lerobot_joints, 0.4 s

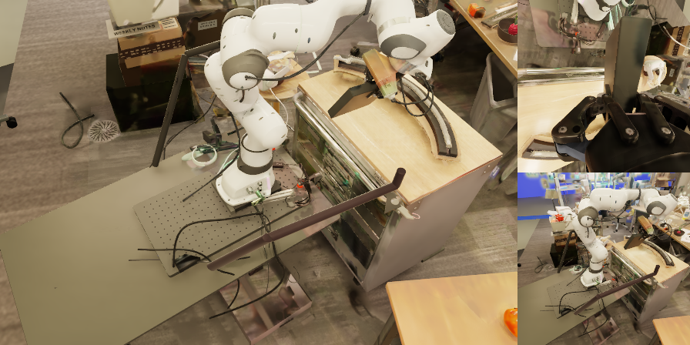R joints 2 -26 -31 -118 6 78 -26, 147 314 323, -42 -15 -90, -91 0 42, 33. Camera 895 -504 1239, -54 31 -78, 50 87 0
{"j1.pos": 2.3, "j2.pos": -25.9, "j3.pos": -31.5, "j4.pos": -118.4, "j5.pos": 6.3, "j6.pos": 77.6, "j7.pos": -26.1, "grip.pos": 38}

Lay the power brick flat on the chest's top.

{"j1.pos": 4.3, "j2.pos": -21.3, "j3.pos": -31.6, "j4.pos": -120.6, "j5.pos": 13.5, "j6.pos": 83.4, "j7.pos": -24.7, "grip.pos": 0}
